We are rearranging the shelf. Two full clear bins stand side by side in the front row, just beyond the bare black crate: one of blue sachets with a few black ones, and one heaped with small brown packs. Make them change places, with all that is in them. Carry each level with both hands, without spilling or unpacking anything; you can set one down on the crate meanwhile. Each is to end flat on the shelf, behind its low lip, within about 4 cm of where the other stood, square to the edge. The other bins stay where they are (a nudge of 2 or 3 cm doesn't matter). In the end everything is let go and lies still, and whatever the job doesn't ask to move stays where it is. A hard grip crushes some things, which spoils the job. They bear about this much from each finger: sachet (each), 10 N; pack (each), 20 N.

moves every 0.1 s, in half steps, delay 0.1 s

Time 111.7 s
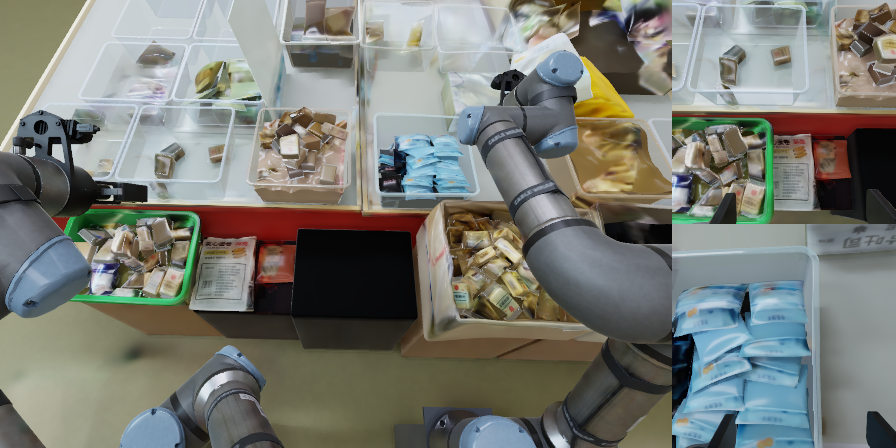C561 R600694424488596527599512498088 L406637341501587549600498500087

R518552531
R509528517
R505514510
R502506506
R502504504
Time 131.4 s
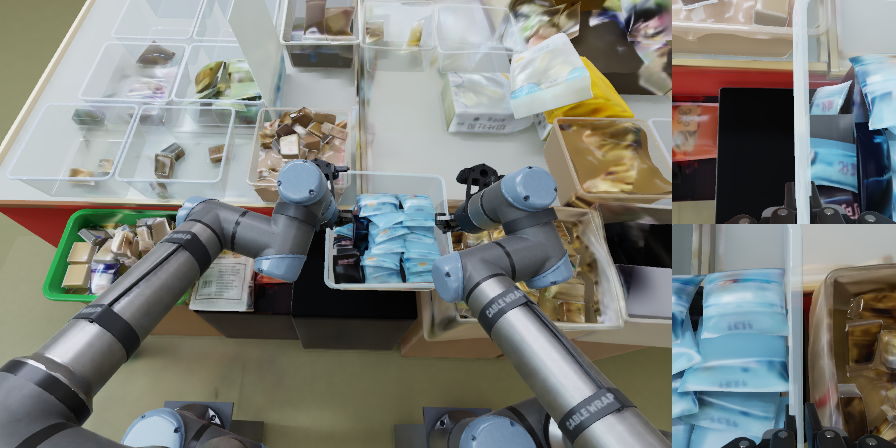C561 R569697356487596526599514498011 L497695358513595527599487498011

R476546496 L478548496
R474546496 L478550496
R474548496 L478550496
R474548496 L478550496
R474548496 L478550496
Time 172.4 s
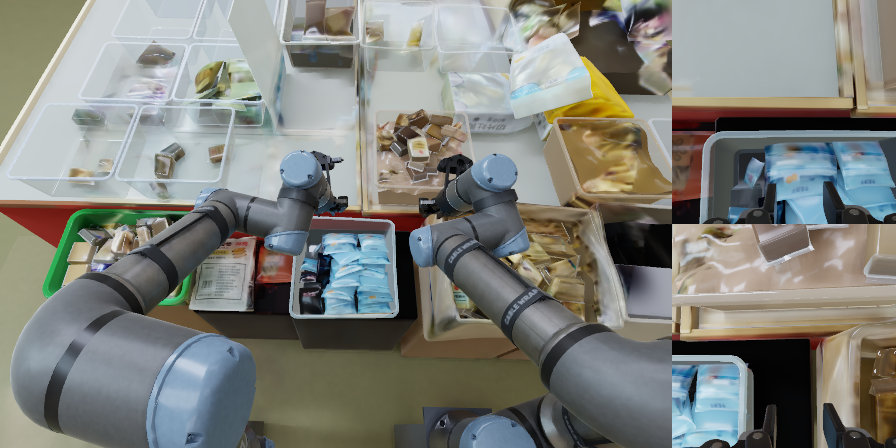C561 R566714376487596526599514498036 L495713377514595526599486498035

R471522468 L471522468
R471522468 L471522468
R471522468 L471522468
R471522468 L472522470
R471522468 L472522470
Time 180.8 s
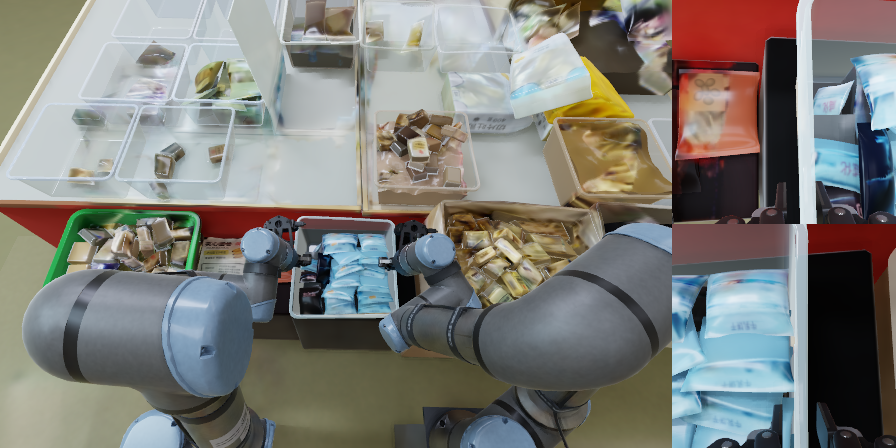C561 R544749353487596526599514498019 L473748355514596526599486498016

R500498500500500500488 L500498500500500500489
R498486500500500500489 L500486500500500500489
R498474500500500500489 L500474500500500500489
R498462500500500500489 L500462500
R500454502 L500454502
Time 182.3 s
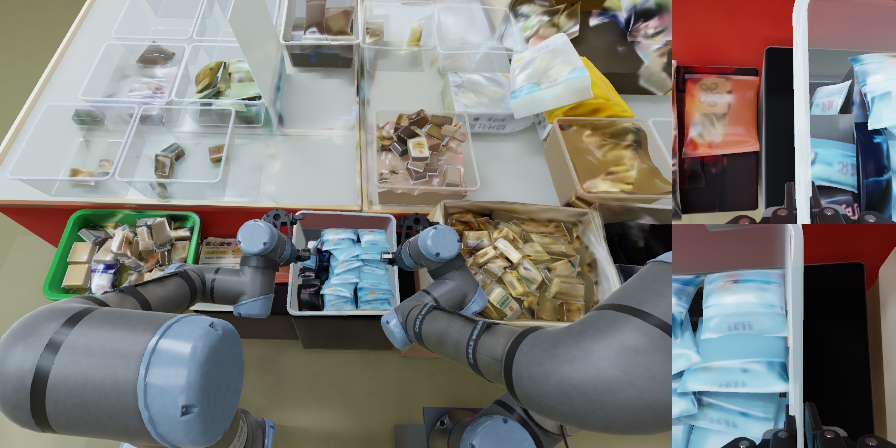C561 R544741353488596526599513498011 L473739354514596525599486498011

hold
hold
R492490501 L494490502
R484482501 L486482501
R478472500 L480474502
R474466500 L474468502
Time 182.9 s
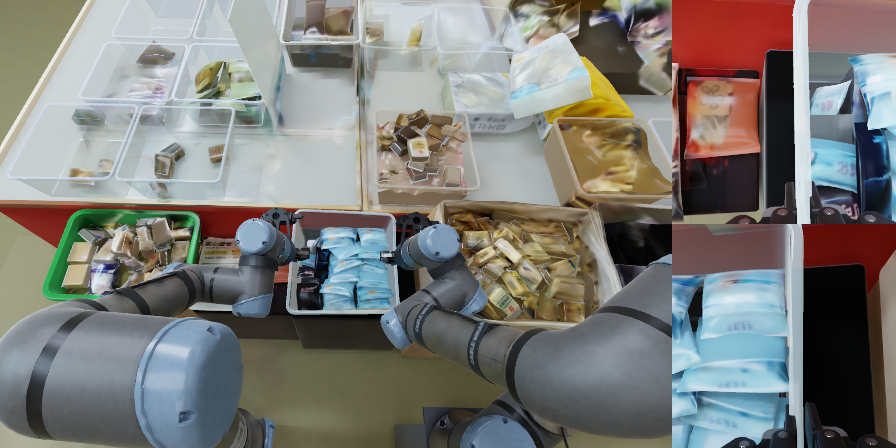C561 R543740353488596526599513498011 L472738355514596526599486498011

R470464500 L472464500
R470462500 L470464500
R468462501 L470462500
R470462500 L470464500
R470462500 L470464500
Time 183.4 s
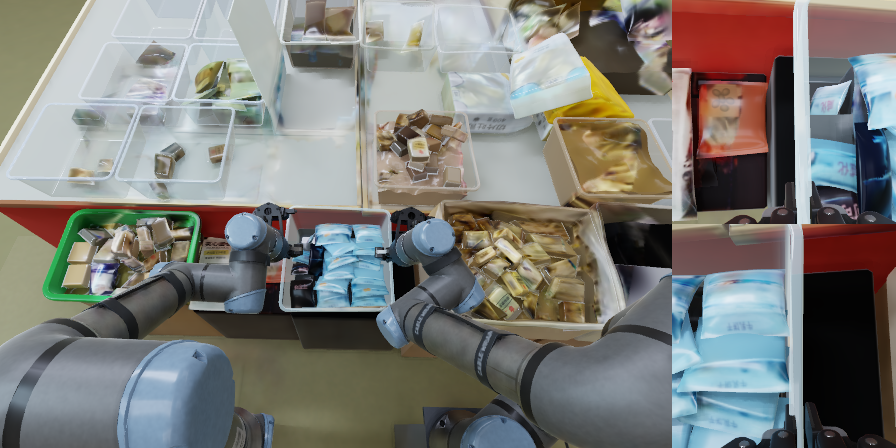C561 R539734353488596526599513498011 L468733355514596526599486498011

R470462500 L470464500
R470462500 L470464500
R468462501 L470462502
R468462503 L470462502
R468462503 L470462502
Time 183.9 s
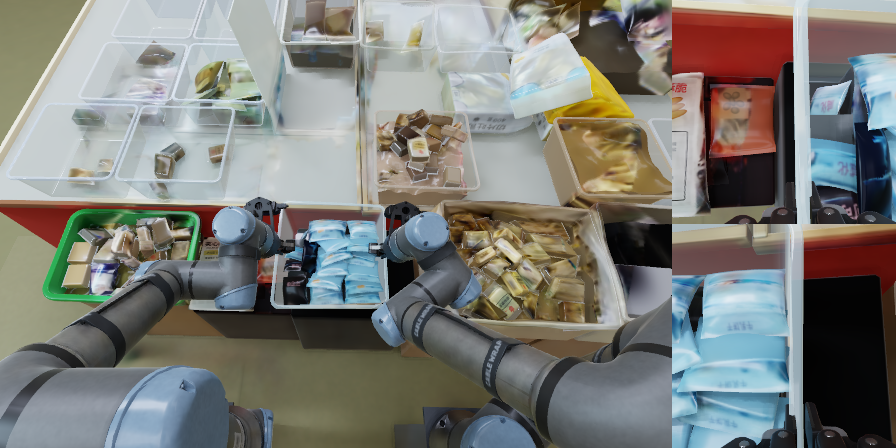C561 R535728354488596526599513498011 L463727355514596526599486498011

R468462503 L470462500
R470462500 L472464500
R470462500 L472464500
R470462502 L472464502
R470462502 L470462502
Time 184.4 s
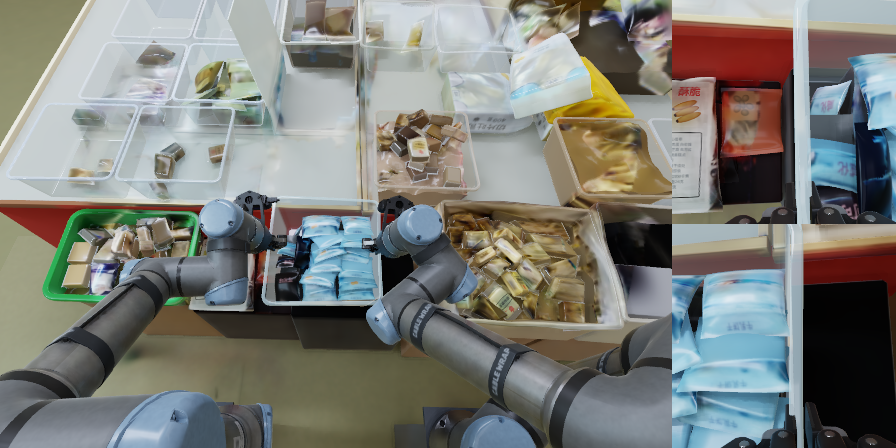C561 R530723354488596526599513498011 L459721356514596526599486498011

R468462503 L470462502
R468460503 L470462502
R470462502 L470464502
R470464506 L471466508
R471466512 L471466512
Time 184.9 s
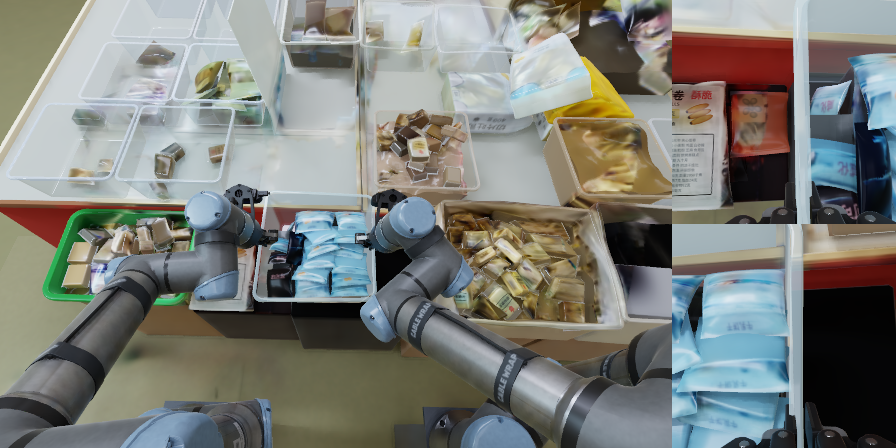C561 R526717354488596526599513498011 L454715356514596526599486498011

R472468520 L474470520
R474472526 L474472526
R477476534 L478478532
R479482538 L481482538
R483486541 L483488539
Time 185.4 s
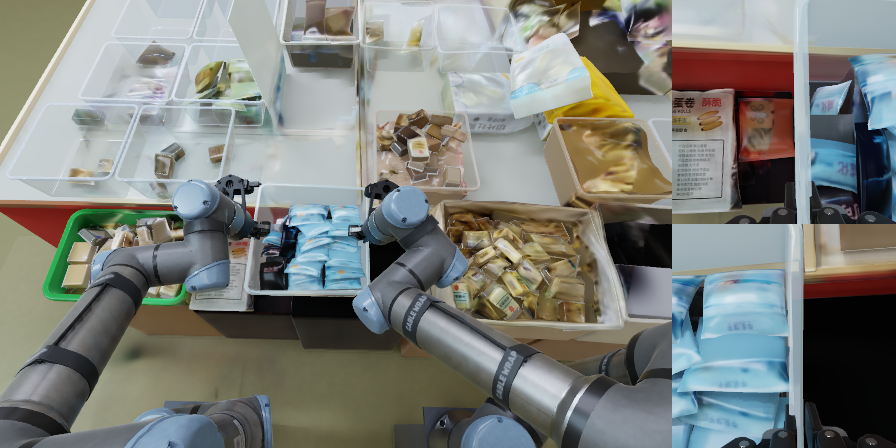C561 R522712358487596527599514498011 L450710359514595526599486498011

R487492543 L487492543
R490496545 L490496545
R492498547 L492500547
R492500549 L494502547
R494502549 L494502549
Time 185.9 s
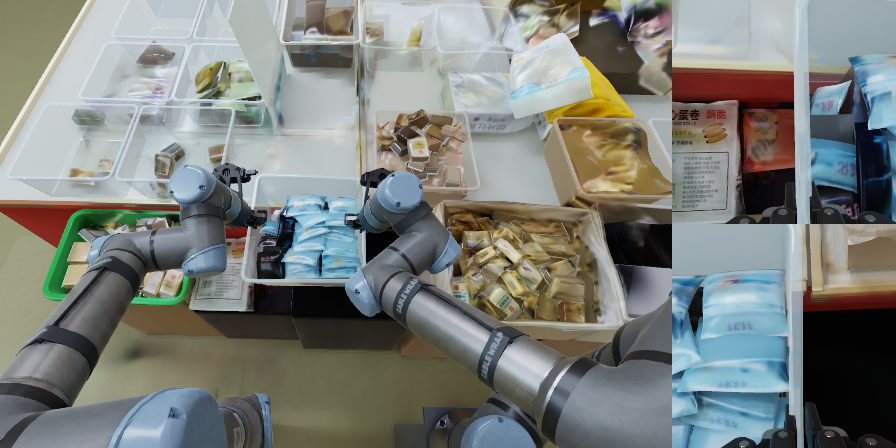C561 R520710364487596527599514498011 L448709366514595526599486498011

R494502549 L494502549
R494502549 L494502549
R494502547 L496502546
R494502547 L496504546
R496504548 L496504546
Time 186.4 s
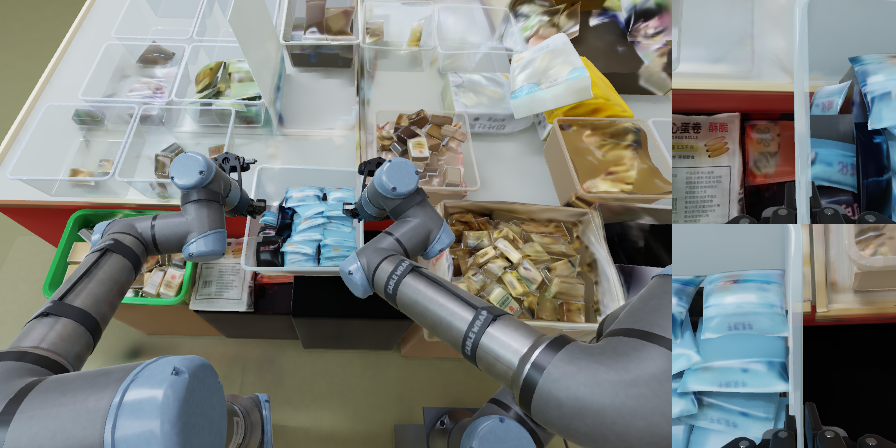C561 R519710372487596527599514498011 L447708373514595526599486498011

R496504548 L496504548
R496504548 L496504548
R496504548 L496504548
R496504548 L496504548
R496504548 L496504548
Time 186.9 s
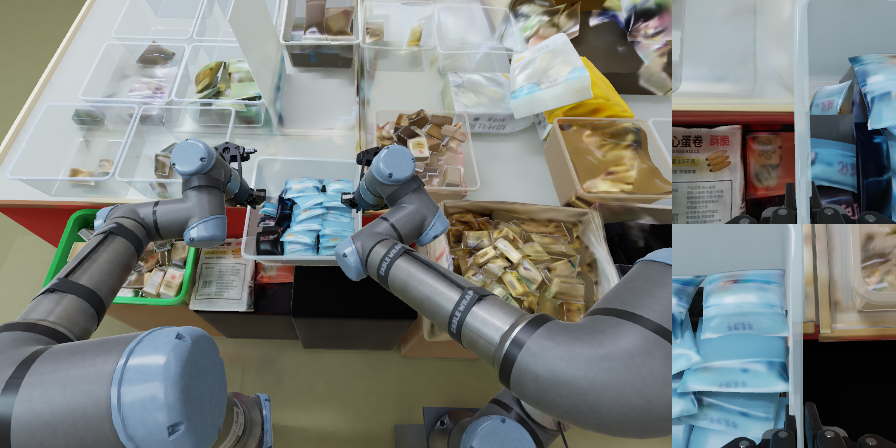C561 R518710379487596527599514498011 L446708381514595526599486498011

R496504548 L496506546
R496504548 L496506546
R496506548 L496506546
R496504548 L496506546
R496504548 L496506548
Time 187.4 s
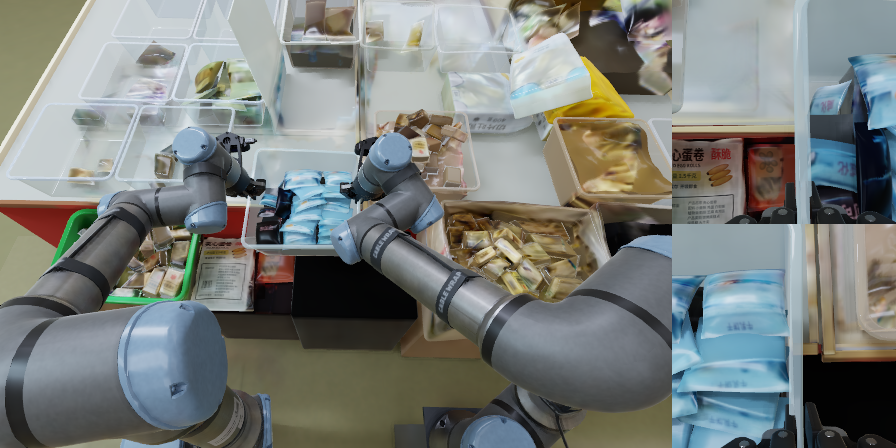C561 R517710386487596527599514498011 L446708388514595526599486498011

R496504548 L496504548
R496504548 L496504548
R494504549 L496504548
R496506548 L496506546
R496506548 L496506546
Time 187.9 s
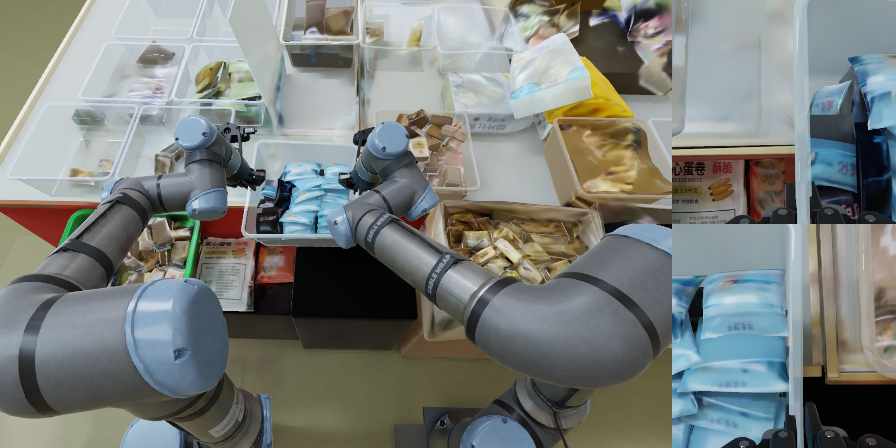C561 R516710394487596527599514498011 L445708395514595526599486498011

R496506548 L496506546
R496506548 L496506546
R496504548 L496506548
R496504548 L496506548
R496504548 L496506548
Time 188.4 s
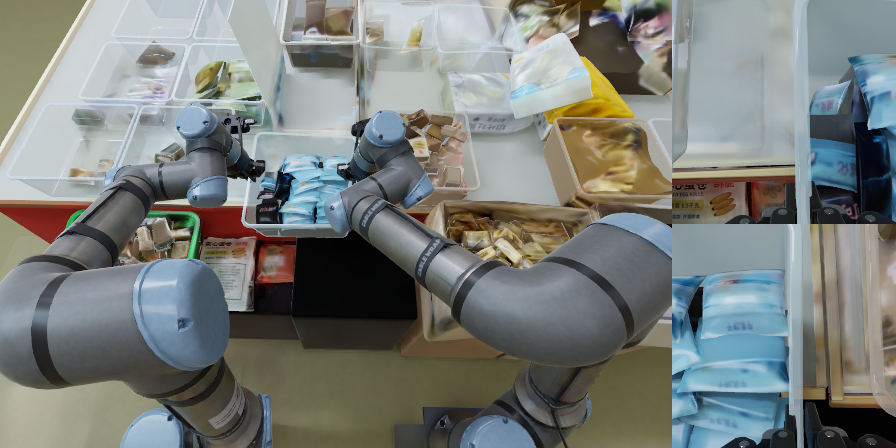C561 R515710401487596527599514498011 L444708403514595526599486498011

R496504548 L496506548
R496506546 L496506546
R496506548 L496506546
R496506548 L496506546
R496506548 L496506548
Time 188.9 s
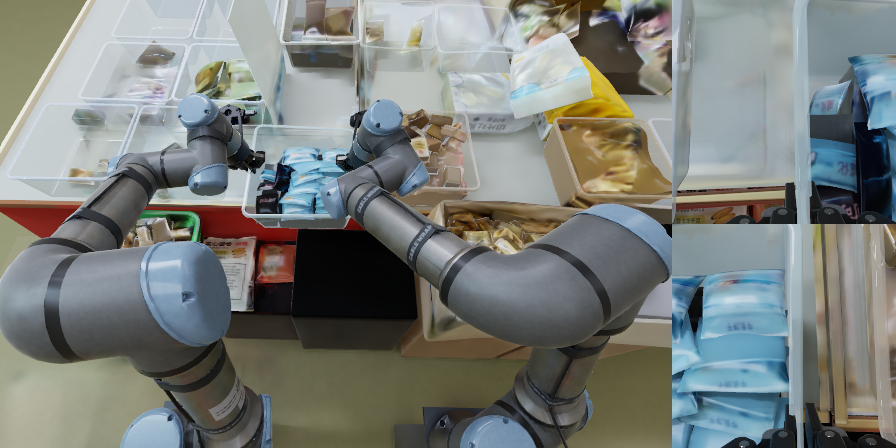C561 R514710408487596527599514498011 L443708410514595526599486498011

R496506548 L496506548
R496504548 L496506548
R496504548 L496506548
R496504548 L496506548
R496506548 L496506546
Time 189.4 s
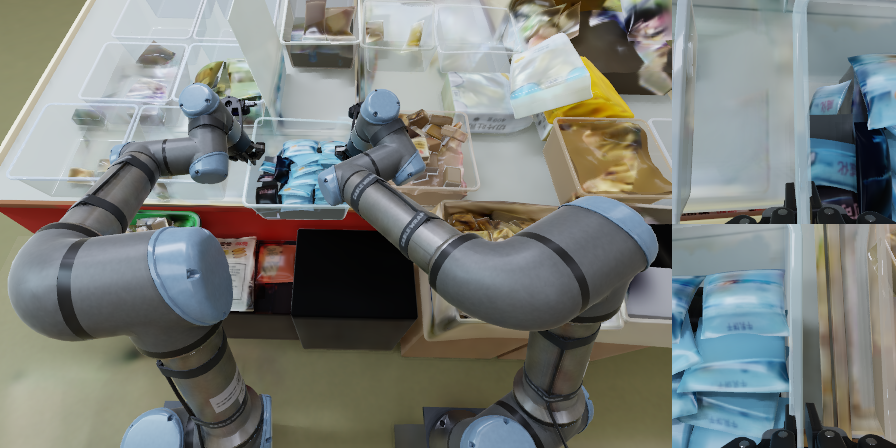C561 R514710416487596527599514498011 L442708417514595526599486498011

R496506548 L496506546
R496506548 L496506546
R496506548 L496506548
R496506548 L496506548
R496506548 L496506548
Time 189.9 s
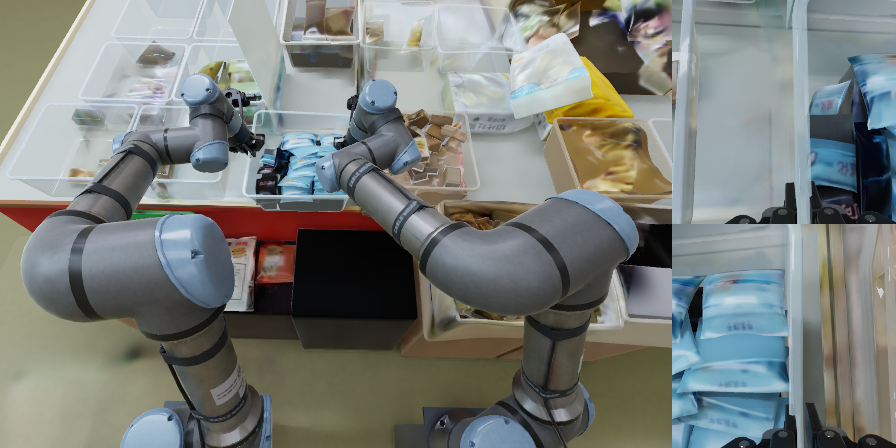C561 R513710423487596527599514498011 L441708425514595526599486498011

R496506548 L496508548
R496508548 L496508548
R496508546 L498508546
R497506534 L499508534
R497510532 L499510532
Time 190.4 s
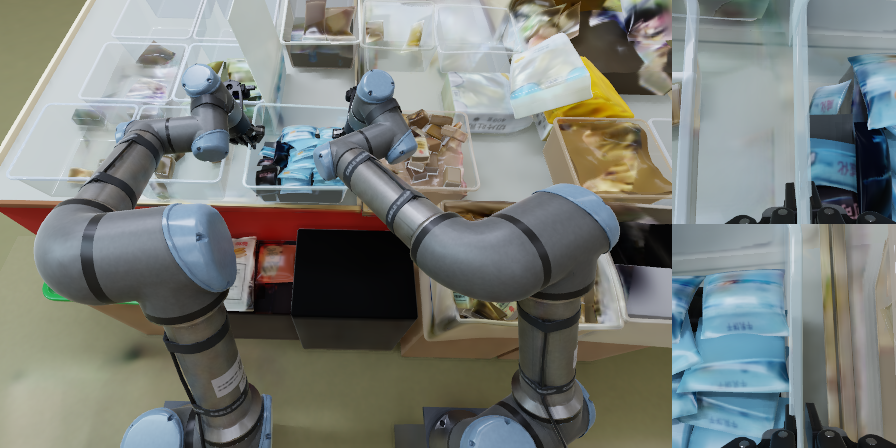C561 R512710430487596527599514498011 L441708432514595526599486498011

R498512528 L498514528
R498514526 L498516526
R498518524 L498520524
R498522522 L500522520
R499524518 L499524518
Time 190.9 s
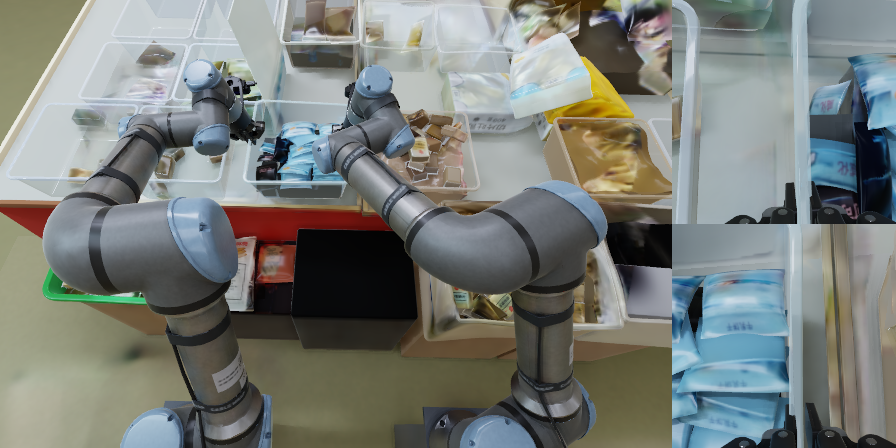C561 R512711435488596527599514498011 L440709436514595526599486498011

R499524516 L499524516
R499520512 L501520512
R501518508 L501518508
R500518506 L500518506
R500520504 L500520504
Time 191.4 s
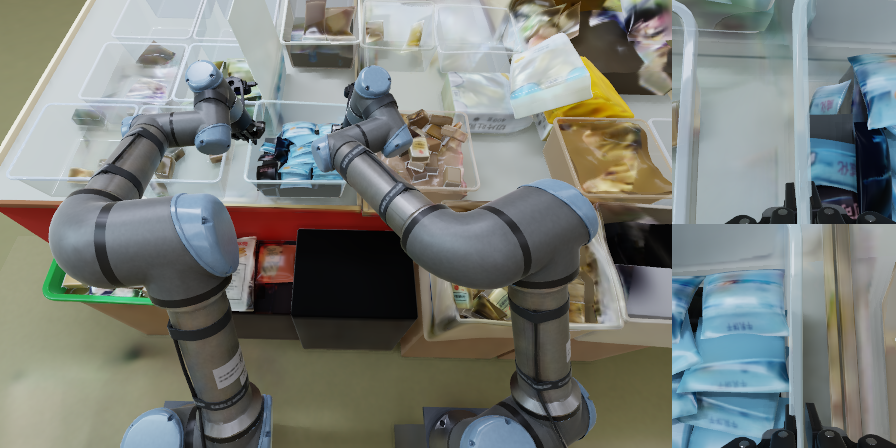C561 R511713437488596526599513498011 L440712438514596526599486498011

R500520504 L500520502
R500520502 L500520502
R500520502 L502520502
R500518500 L502520500
R500518500 L502518500
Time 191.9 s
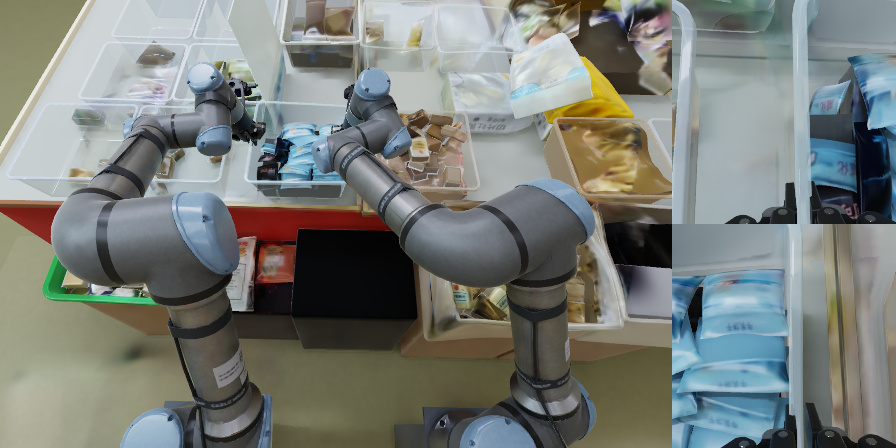C561 R511715437487596527599514498011 L440713439514595526599486498011

R500518500 L502518500
R500516500 L502518500
R500516500 L502518500
R502516500 L502518498
R502516500 L502518498
